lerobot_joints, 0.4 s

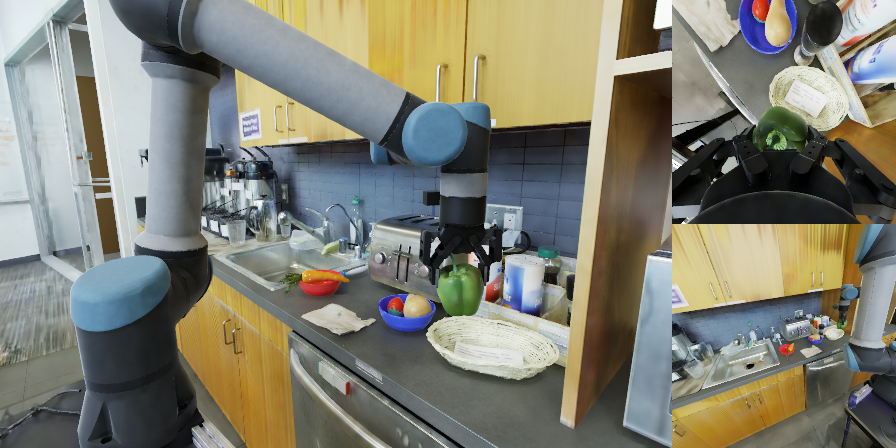R joints -217 -80 109 -119 -90 -93, 490 -205 189, 0 0 -100, 82 -57 0, 76. Camera -55 -538 416, 61 77 -19, 78 -63 -2
{"j1.pos": -217.5, "j2.pos": -80.4, "j3.pos": 109.2, "j4.pos": -118.6, "j5.pos": -89.8, "j6.pos": -92.5, "grip.pos": 90}

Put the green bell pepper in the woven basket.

{"j1.pos": -216.7, "j2.pos": -75.2, "j3.pos": 106.3, "j4.pos": -120.9, "j5.pos": -89.8, "j6.pos": -91.8, "grip.pos": 43}
